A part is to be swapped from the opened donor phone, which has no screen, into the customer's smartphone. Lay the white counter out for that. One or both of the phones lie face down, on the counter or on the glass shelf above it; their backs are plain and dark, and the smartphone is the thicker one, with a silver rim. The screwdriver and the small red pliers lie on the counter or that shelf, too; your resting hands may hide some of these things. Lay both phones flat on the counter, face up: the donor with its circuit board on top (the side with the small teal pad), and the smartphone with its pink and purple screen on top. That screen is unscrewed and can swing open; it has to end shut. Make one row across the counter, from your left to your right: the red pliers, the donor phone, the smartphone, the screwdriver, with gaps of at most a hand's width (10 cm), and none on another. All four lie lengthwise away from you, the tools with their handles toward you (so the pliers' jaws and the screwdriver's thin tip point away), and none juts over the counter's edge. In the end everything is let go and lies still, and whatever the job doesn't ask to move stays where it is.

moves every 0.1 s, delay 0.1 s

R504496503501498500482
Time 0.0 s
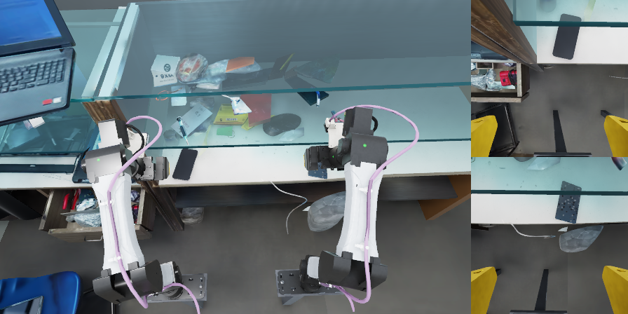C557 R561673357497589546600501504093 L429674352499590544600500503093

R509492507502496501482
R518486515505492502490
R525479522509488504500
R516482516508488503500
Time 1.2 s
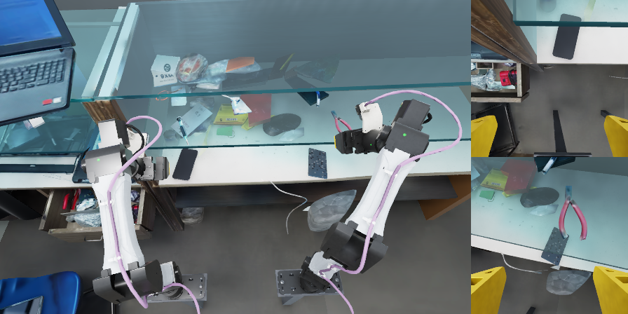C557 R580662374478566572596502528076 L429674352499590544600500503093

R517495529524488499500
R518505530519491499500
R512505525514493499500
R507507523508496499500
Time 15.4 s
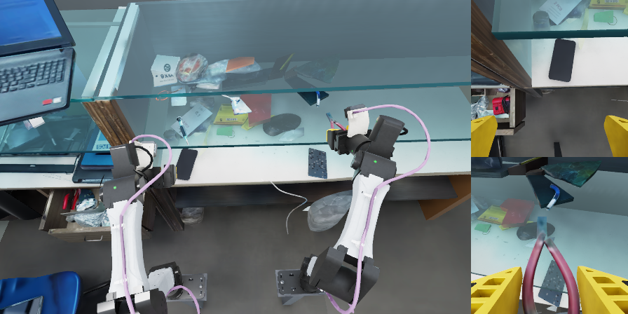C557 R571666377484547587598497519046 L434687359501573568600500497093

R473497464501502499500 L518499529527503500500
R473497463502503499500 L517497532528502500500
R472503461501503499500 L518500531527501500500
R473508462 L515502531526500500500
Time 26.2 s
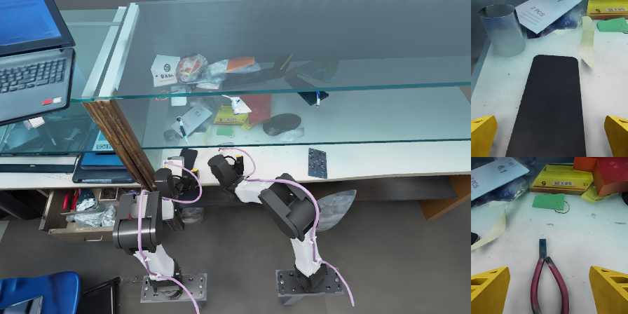C557 R485726395493547588600500508069 L441734388509545589600499491093

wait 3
L500499502
L500500503
L501501506
L501501509
L501502509
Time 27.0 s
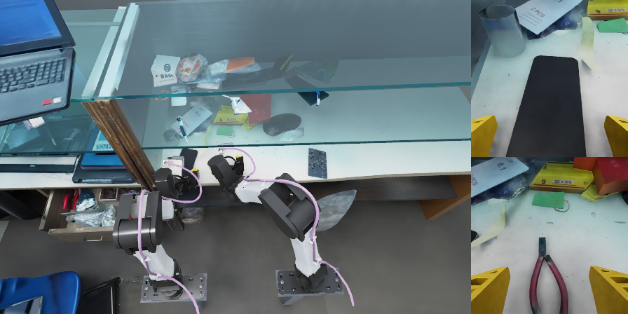C557 R485726395493547588600499508069 L441733388509544589600499491093

L501506509
L501511508
L501512508498501500500
L502512509
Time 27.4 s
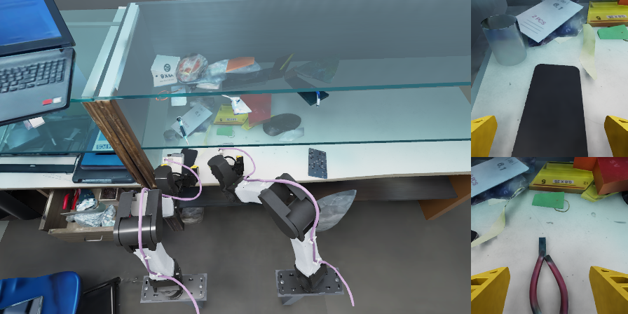C557 R485726395493547588600499508069 L440732391508543590600500491093

L502512509
L502511508
L502513506
L503514504
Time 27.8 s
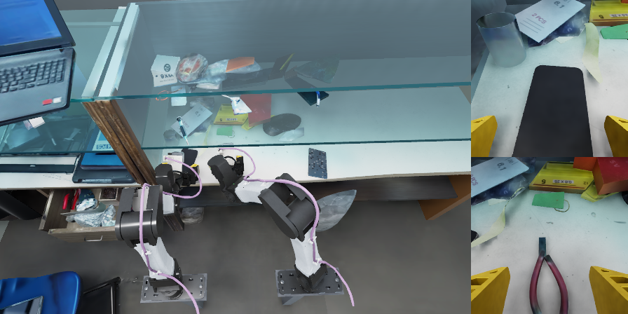C557 R485726395493547588600499508069 L440734393508543590600500491093

L503515504
L503515504
L503515504
L503514503
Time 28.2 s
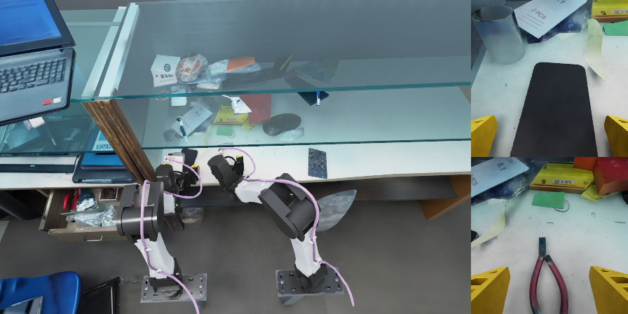C557 R485726395493547588600499508069 L440736394508543590600500491093

L503515501
L503515501
L503514500
L503516498
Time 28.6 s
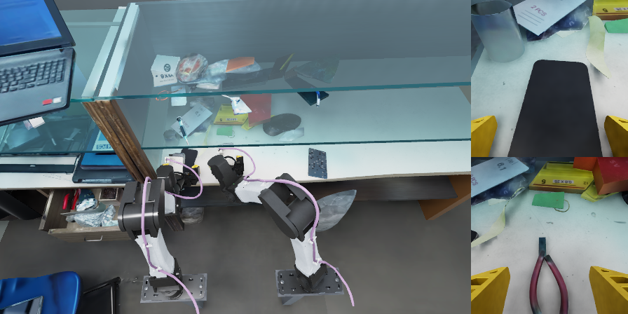C557 R485726395493547588600499508069 L440738395508543590600500491093

L503516497
L503517495
L503520493497501500500
L503522491496501500500
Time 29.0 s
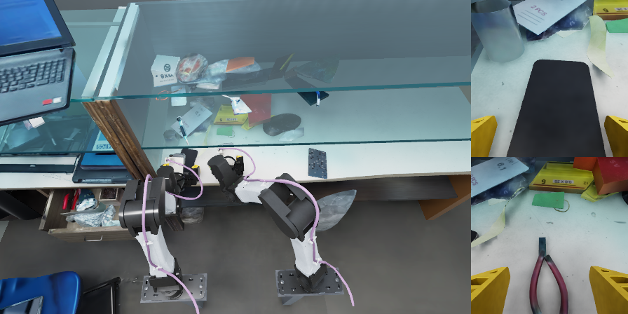C557 R485726395493547588600499508069 L440738395508541591600500491093

L503524490496501500500
L502526488495501500500
L502528486494501500500
L502530485493501500500
